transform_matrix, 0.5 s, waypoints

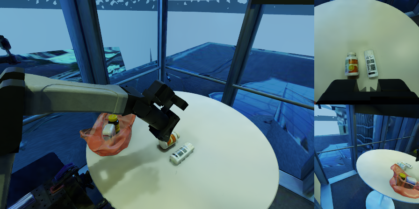R 497 -121 132, 64 -17 -75, -25 -97 0, 9. Camera 151 -358 553, 65 54 -54, 65 -76 4
matrix: 0.728 -0.251 0.638 0.497 -0.187 -0.968 -0.168 -0.121 0.660 0.003 -0.751 0.132; gripper: 0.009

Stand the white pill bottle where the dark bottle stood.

matrix: 0.722 -0.178 0.669 0.560 -0.131 -0.984 -0.121 -0.081 0.680 0.000 -0.734 0.147; gripper: 0.074
